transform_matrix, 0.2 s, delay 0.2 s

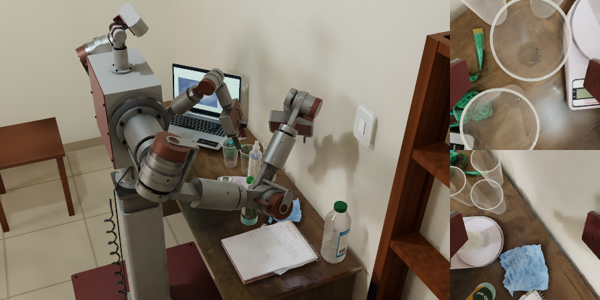R 577 -53 289, 31 44 -84, 82 -58 1, 84. L 481 191 150, 28 -21 -94, -59 -81 1, 84. Camera -251 -1454 1335, 31 77 -56, 93 -37 0
right matrix: 0.483 0.818 0.313 0.577 0.692 -0.576 0.436 -0.053 0.536 0.006 -0.844 0.289; gripper: 0.084
left matrix: 0.756 -0.591 0.280 0.481 -0.552 -0.806 -0.214 0.191 0.352 0.007 -0.936 0.150; gripper: 0.084

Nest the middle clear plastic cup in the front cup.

right matrix: 0.483 0.817 0.315 0.575 0.691 -0.576 0.436 -0.053 0.538 0.008 -0.843 0.286
left matrix: 0.758 -0.587 0.283 0.484 -0.547 -0.810 -0.214 0.189 0.355 0.007 -0.935 0.151
